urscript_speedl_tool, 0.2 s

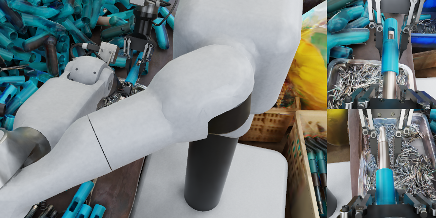R -87 915 746, -20 79 -58, -94 0 33, 29. L -108 913 695, 18 83 53, 95 0 -32, 27. Camera 992, 0 82 57, 100 0 0

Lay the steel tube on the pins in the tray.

speedl(in_tool([0.001, 0.003, 0.000, 0.00, 0.02, 0.00]), a=5) # right
rq_move(255) # right
speedl(in_tool([0.002, 0.005, 0.000, -0.01, 0.01, 0.01]), a=5) # left
rq_move(255) # left
